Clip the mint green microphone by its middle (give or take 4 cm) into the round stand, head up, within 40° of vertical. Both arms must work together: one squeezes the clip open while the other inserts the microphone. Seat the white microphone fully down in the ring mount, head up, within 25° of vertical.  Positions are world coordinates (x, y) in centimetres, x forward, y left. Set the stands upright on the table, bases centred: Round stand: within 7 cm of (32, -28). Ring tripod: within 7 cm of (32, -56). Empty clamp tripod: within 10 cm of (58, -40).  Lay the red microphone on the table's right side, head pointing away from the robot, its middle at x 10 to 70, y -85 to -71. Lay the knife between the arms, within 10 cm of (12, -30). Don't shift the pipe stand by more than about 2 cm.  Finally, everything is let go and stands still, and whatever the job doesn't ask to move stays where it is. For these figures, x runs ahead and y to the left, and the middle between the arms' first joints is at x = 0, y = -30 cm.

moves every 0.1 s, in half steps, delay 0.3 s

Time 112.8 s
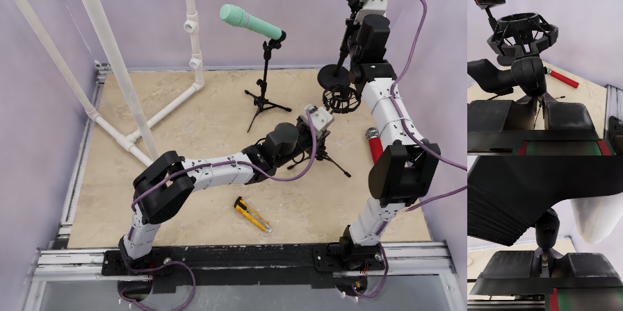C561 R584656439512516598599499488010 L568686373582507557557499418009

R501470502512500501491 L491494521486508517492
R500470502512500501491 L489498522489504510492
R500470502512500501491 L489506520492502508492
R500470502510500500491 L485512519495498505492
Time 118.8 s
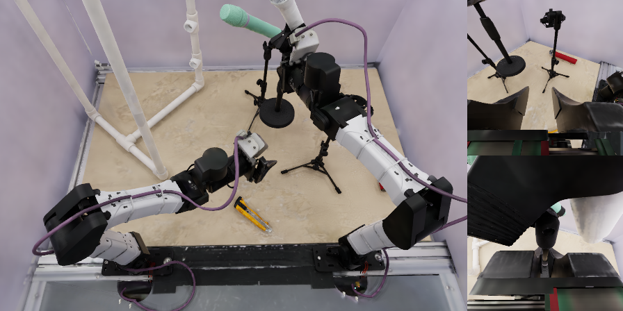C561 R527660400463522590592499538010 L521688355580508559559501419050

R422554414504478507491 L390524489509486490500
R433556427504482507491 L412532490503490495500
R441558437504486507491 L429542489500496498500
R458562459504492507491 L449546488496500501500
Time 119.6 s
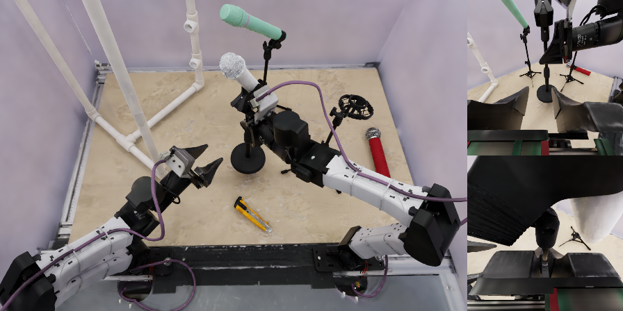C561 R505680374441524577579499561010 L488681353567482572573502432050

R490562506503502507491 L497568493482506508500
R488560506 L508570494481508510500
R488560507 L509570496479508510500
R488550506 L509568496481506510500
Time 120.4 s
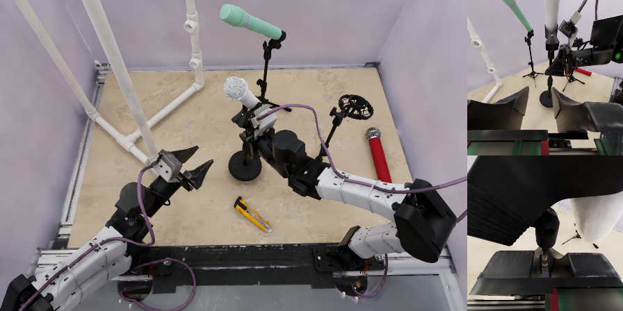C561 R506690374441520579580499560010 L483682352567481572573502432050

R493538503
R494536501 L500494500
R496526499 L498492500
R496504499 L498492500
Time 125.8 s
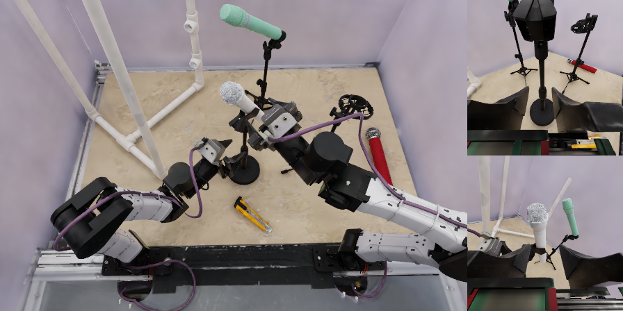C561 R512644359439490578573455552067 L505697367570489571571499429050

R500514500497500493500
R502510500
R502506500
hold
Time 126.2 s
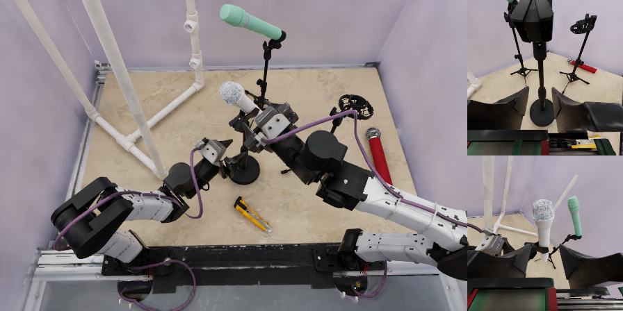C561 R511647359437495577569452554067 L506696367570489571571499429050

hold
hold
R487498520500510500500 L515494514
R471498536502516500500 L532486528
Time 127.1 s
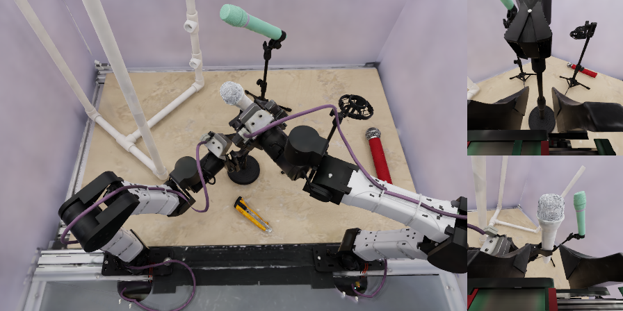C561 R504653365441502581569449551067 L512692372570486570571499429050

R495472519506504512500 L500514500
R500478508504502509500 L500512500
R501478504504500509500 L500512500
R501478504504500509500 L500510500
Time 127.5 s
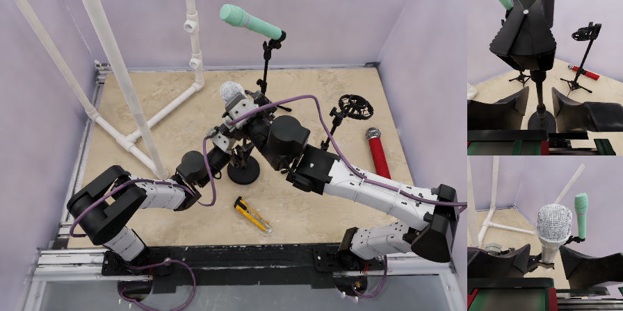C561 R501651370444500583571449548067 L513693374569487571571499430050

R501478504504500509500 L500508500
R501480504504500507460 L500504500500500502460
R501484502503500507460 L500500498500500500460
R500492502501500504460 L500500498500500500461
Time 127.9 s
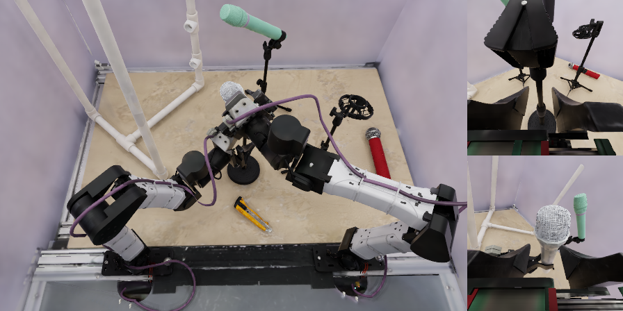C561 R501650370444499583572449548067 L513694374569488571571499430050

R498498500500500502467 L500498500500500500489
R498498500500500502467 L500498500500500500491
R498498500500500502467 L500498500502500500491
L500498500502500500491
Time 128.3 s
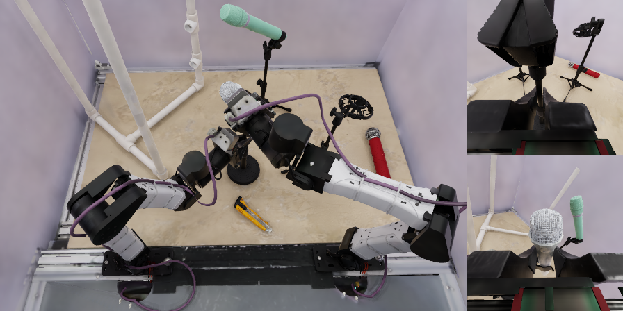C561 R502648371445497583573450546034 L513694374570489571571499430010

R491484494 L500504500
R484468488 L500510500
R479454483 L500510500
R478438479 L500510498
R473416467503498507490 L503512495
R464396459506494510490 L503512495
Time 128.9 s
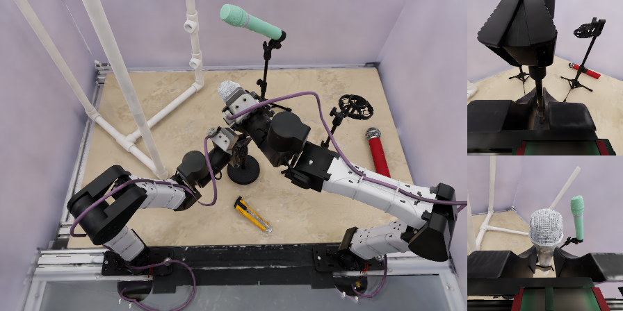C561 R501648371446499584573450546034 L513694374569489572572498431010

R465398457505496505490 L501512496
R467400457 L501512496
R480426464 L501512496
R483434467 L499512496
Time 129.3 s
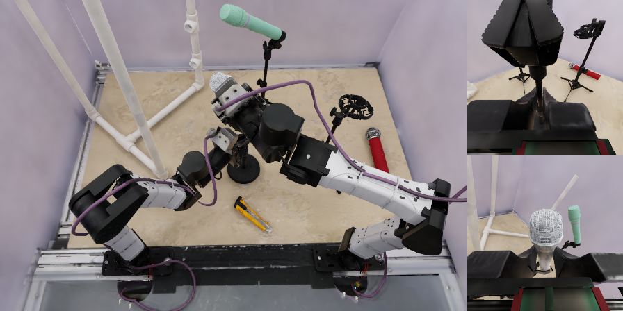C561 R495637368446498584573450546035 L513694374569488571572499430010

R487442468 L499512498
R484436470 L497512497
R490444471 L497512497
R496452474 L497512497
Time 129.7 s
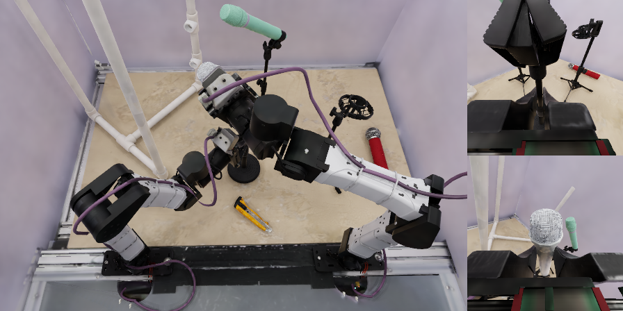C561 R491629365446498584574451547034 L514694374570487571571500430010

R497458477 L499512498
R494476482 L499512498
R491498486499500487490 L499512498
R491514488498502483490 L498512500
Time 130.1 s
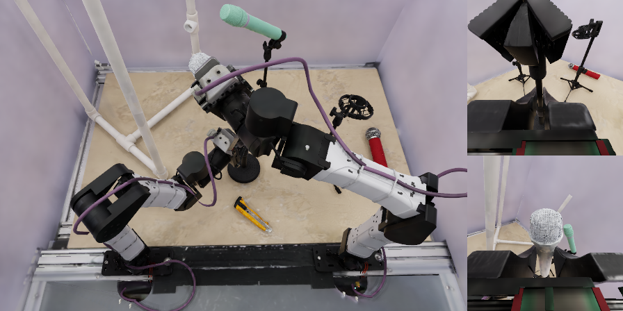C561 R489617362445493583576454547034 L514694374570487571571500430010

R491514488498502483490 L498512500
R493510486497502485490 L498512500
R496508489499502485490 L498512500
R500514490499502485490 L498512500
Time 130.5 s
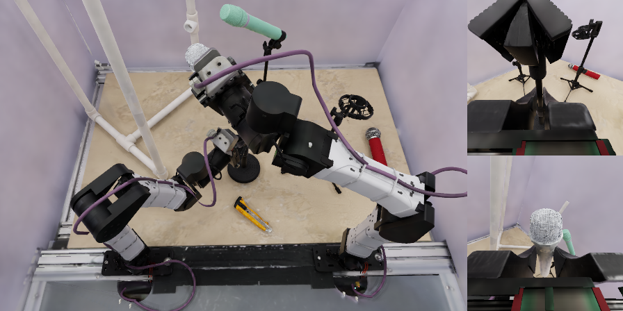C561 R487614361444492583576455547034 L513694374570486571571500430010

R502520492499502485490 L498512500
R502522492499502485490 L500512500
R502520492499502485490 L500512500
R500522492499502485490 L500512500
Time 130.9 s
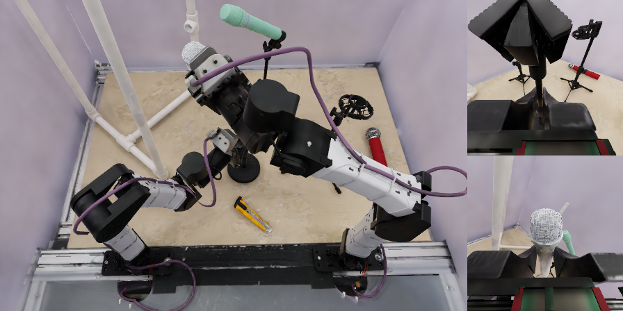C561 R486612360444492583576455547034 L513694374570486571571500430010

R499518494499502487490 L500512500
R500514498498502491490 L500512500
R502510500499502494490 L500512500
R501504502 L500512500
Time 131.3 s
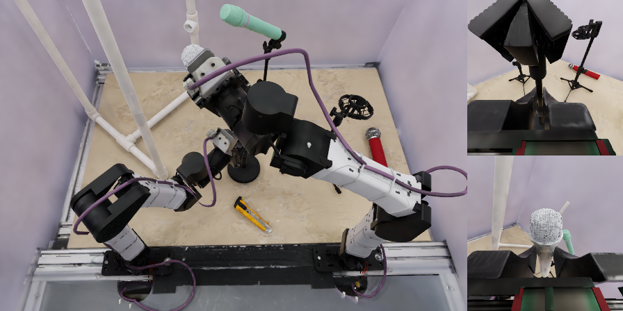C561 R486614359444494583575453547034 L513694374570486571571500430010

R500500500 L500512500
L500512500
L500512500
R521492509500498508490 L500512500495500503540
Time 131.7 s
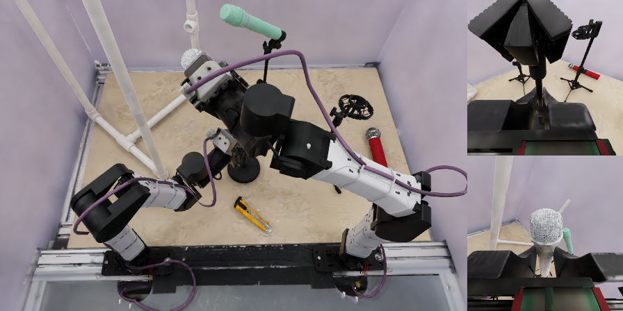C561 R487615359445497583573450546034 L513694374570486571571500430010

R543486518499498512490 L500512500495500503540
R583476534499498522490 L500508500498500501536
R621456545499498533490 L505466505508500492500
R651438550498498545490 L495438495514500485500
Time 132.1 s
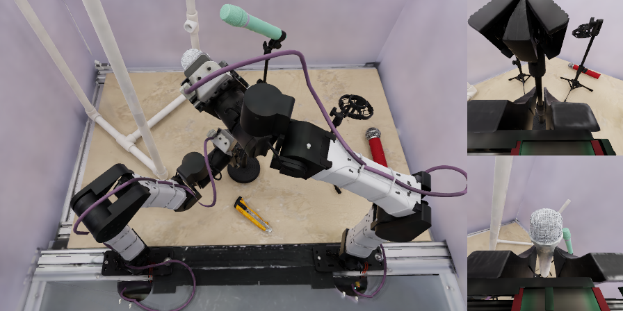C561 R487616359445497583573450546034 L513697373570491571571500430030

R658424545498496551490 L483430484514500485500
R649438539496494551490 L467424468514500485500
R633456539493490546490 L452424452511500486500
R615482537489488538490 L450434451509500488500
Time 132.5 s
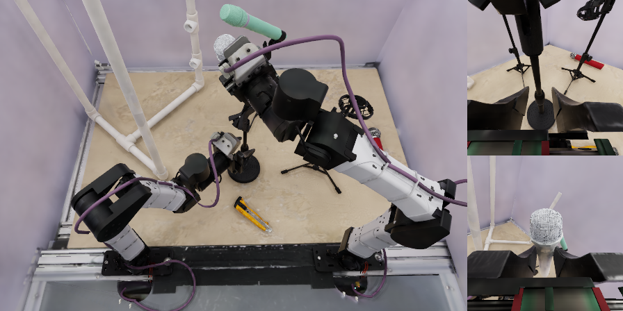C561 R504613368449494586579457544034 L512702373570498571571500430050

R603496534486486534490 L455448455506500491500
R594510528483486531490 L465464465504500493500
R591514523481486530490 L472478471
R593518522479488528490 L479482477
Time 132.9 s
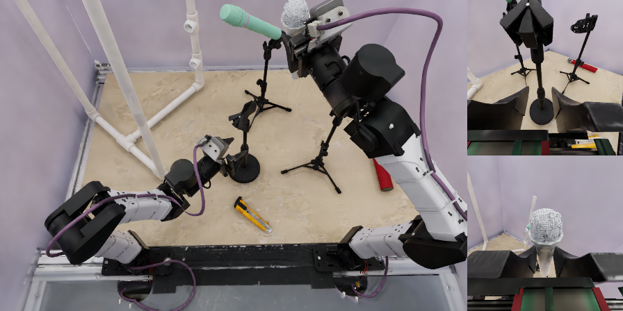C561 R530604378456484589589475539034 L506694366570491571571500430050

R594520520477488528490 L482482479
R596526518473490527490 L489480487
R596528518471492528490 L494482492503500495500
R600532521469494528490 L497484495503500495500
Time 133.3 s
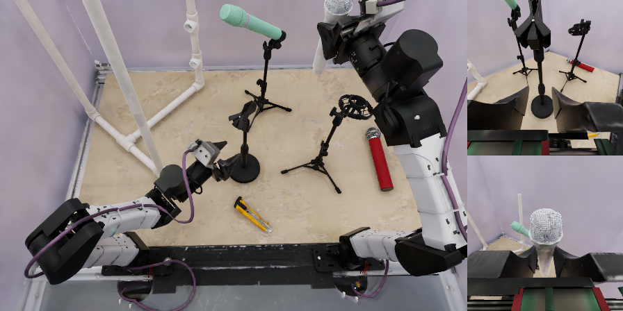C561 R549606386462486591592490537034 L501692362570491571571500430050

R602536528467494527490 L499484496503500495500
R598542529465496525490 L499482496504500493500
R593544526465496525490 L499480498504500493500
R576544518468496521490 L496478499504500493500
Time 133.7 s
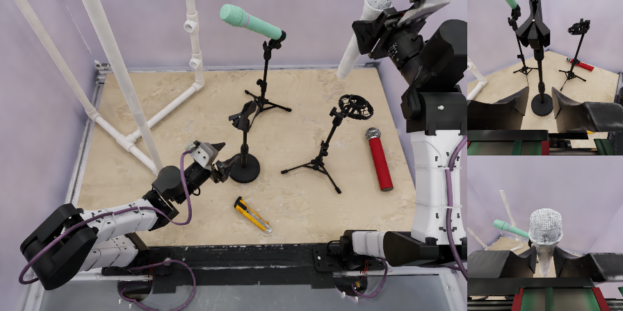C561 R572611393468496595595507532034 L500692361570492571571501430050

R565542511471496520490 L496478499504500493500
R539544499480494516490 L498482500504500493500
R517548490487494511490 L500488500
R498544483492494508490 L500494502
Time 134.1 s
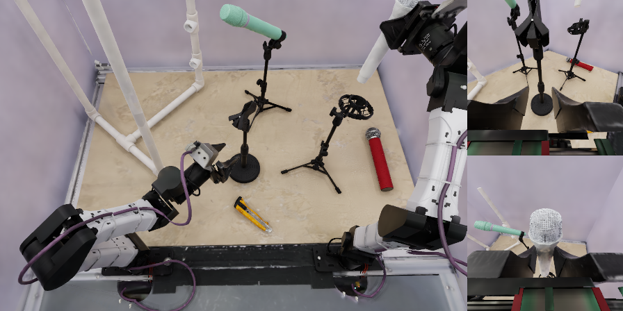C561 R587617399472507596595519526034 L500691360570491570571501429050

R490538479497494505490
R493504478505496503490
R493482478510498500490 L502504499
R494470480513498499490 L502506500
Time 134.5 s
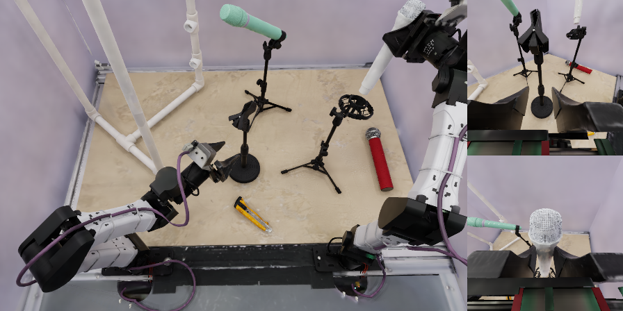C561 R592629400470517594593528524034 L500689360570488570571500429050

R496472483512498501490 L502506500
R495476485510498500490 L500506500
R495480485508498500490 L500506500
R497482485508498502490
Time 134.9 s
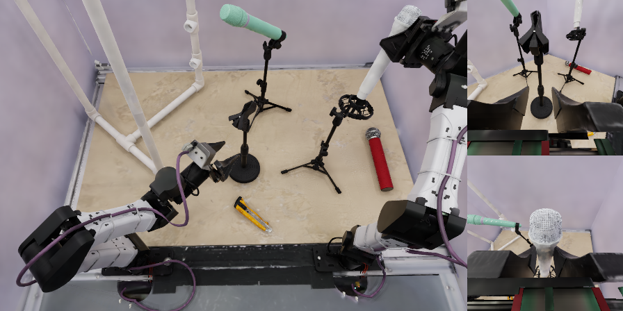C561 R591629399470517594593528525034 L500688360570488570571499429050

R498486489
R501496496
R501504502
R501508504
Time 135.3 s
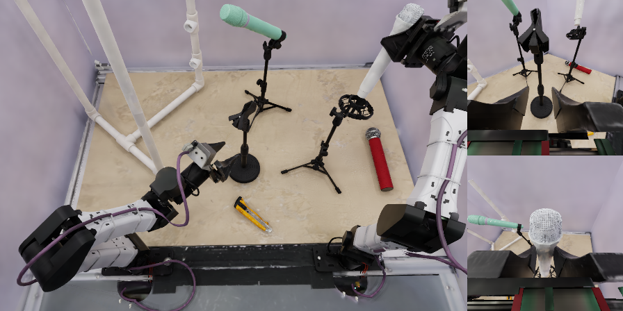C561 R590626397469513594593527527034 L500689360570488570571499429050

R503508505
R503506505
R503506505
R503506505
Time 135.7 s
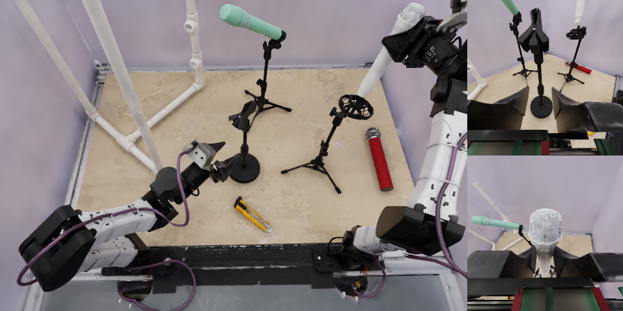C561 R590625397469511594592527528034 L500689360570488570571499429050

R503506505
R503506505
R503506503
R503506503
R503504503
R501504502
R501504502
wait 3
R502504500501500494490
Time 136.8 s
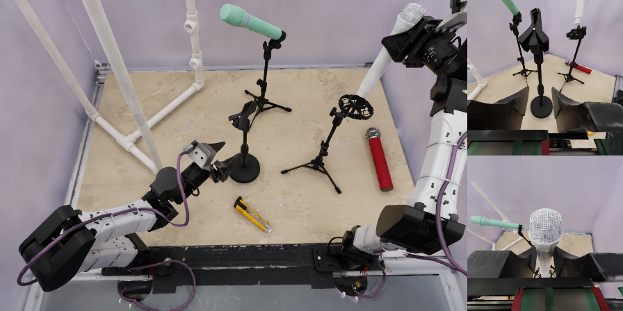C561 R590626397469512594592528527034 L500689360570488570571499429050

R504508501502500490490
R504508501502500492490
R502508500501500494490
R499516498
R497524495
R494528492
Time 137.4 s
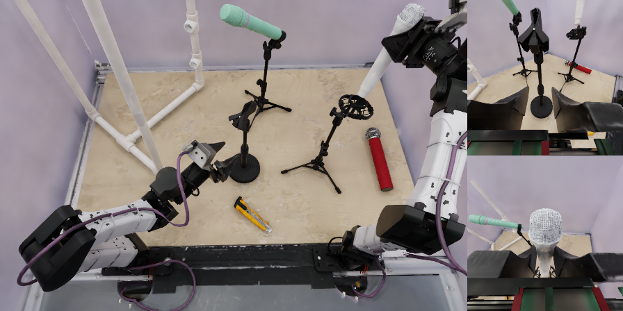C561 R591627397469512594593526528034 L500689360570488570571499429050

R491516486508500494490
R488498481514500491490
R484492480517498490490
R486494482516498491490
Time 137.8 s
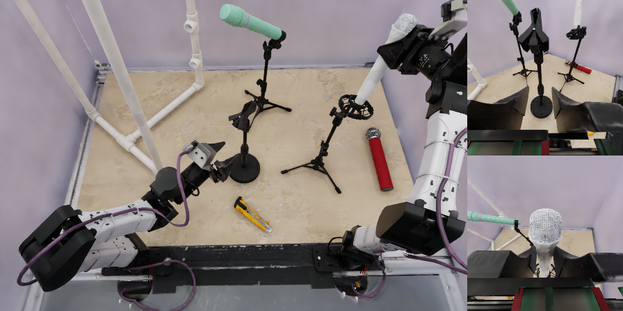C561 R591635398469517593592530525034 L500689360570488570571499429050

R487502485514498493490
R487516485510498494490
R485530486505498495490
R483550486
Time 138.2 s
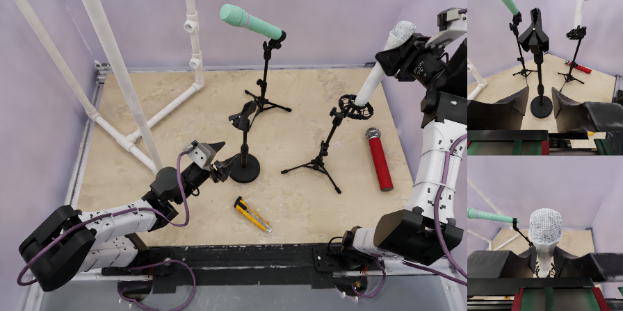C561 R591637396470515594593527525034 L500689360570488570571499429050

R481570485
R477588484
R477596484492498500490
R480580487
